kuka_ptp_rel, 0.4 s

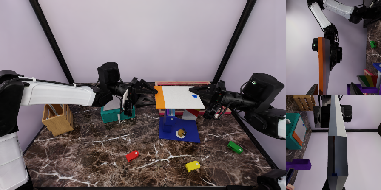R joints 22 62 32 31 -52 -90, 266 -178 296, 36 93 1, 0 -1 100, 5. L joints -42 110 73 35 69 90, 252 -36 279, -35 -94 0, -3 2 -100, 44. Camera -89 1 581, 76 1 -65, 0 -100 -1

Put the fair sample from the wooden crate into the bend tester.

R: PTP_REL {A1 -8.26, A2 -3.51, A3 3.47, A4 -7.39, A5 -6.92, A6 0.04}
R: GRIP(0.0)
L: PTP_REL {A1 2.04, A2 -1.06, A3 -6.59, A4 14.00, A5 -3.12, A6 -11.95}
L: GRIP(45.0)
